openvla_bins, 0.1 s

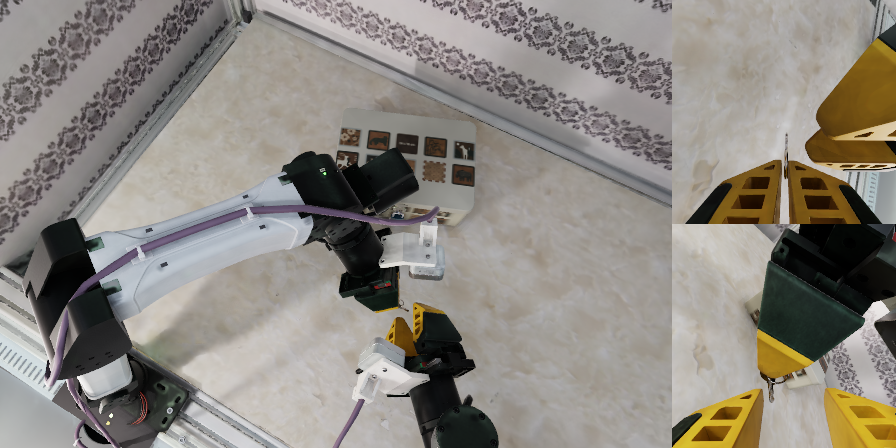R 100 127 579, -18 -78 60, 49 -60 -63, 35. L 77 107 600, 47 72 52, -14 64 -76, 1. Camera 752, 1 -34 -94

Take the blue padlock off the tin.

128 123 135 127 119 139 99 122 124 128 130 128 126 0
